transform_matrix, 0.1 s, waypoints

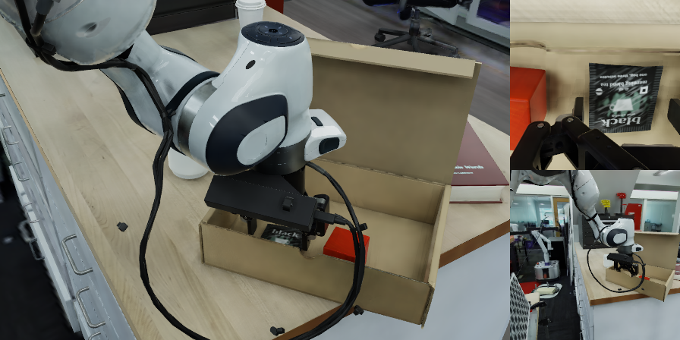R 631 79 23, 12 6 -99, -46 89 0, 81. Camera 196 -361 590, 54 61 -58, 75 -66 0
matrix: -0.882 -0.456 0.120 0.631 -0.453 0.890 0.059 0.079 -0.134 -0.002 -0.991 0.023; gripper: 0.081

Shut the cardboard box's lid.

matrix: -0.846 -0.515 0.134 0.620 -0.521 0.854 -0.006 0.085 -0.112 -0.075 -0.991 0.086; gripper: 0.080
